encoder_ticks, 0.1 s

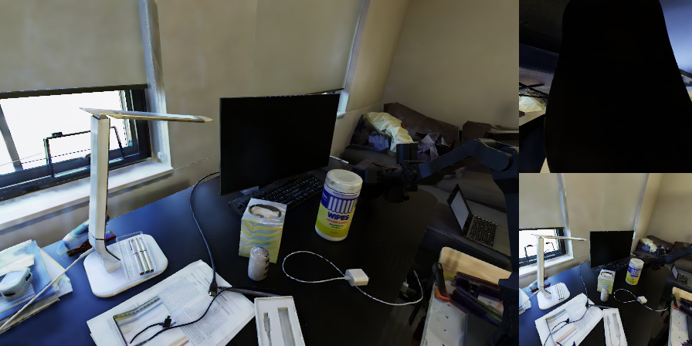R joints -48 125 78 16 6 -178, 382 -446 130, 50 -70 -51, 81 59 -3, 72. Camera 242 549 558, 51 -73 -45, -79 -61 8
1506,3465,2931,2233,2116,22,72

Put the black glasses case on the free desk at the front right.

1507,3467,2930,2235,2117,21,66
